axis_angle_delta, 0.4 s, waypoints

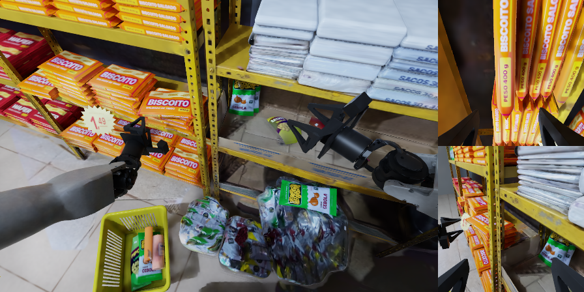R 522 -135 882, 74 67 -3, 67 -74 0, 75. L 665 316 688, 99 -10 -3, -4 0 -100, 55. Base. Camera 164 59 1242, 60 0 -80, 0 -100 0

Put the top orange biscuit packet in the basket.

right position: 0.0 0.0 0.0; rotation: 0.31 -0.83 0.47 0.1; gripper: 7.6
left position: 1.5 0.3 -0.3; rotation: 0.13 0.48 -0.86 1.0; gripper: 5.6
